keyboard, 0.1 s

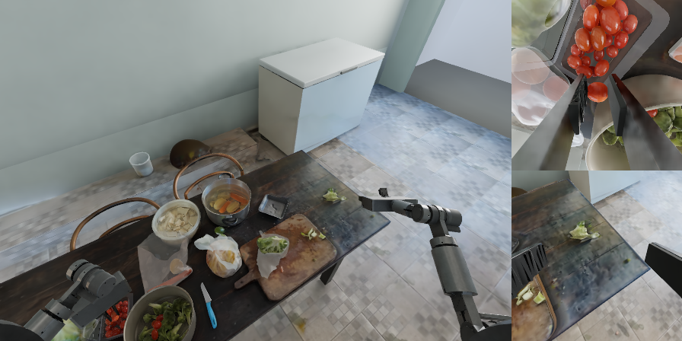R 499 825 650, -1 68 73, 100 1 1, 96. L -509 973 246, -5 99 -12, 66 12 75, 19. Base. Camera 1090, 0 71 71, 100 0 0

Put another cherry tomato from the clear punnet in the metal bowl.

L> d1 r1 w1 x1
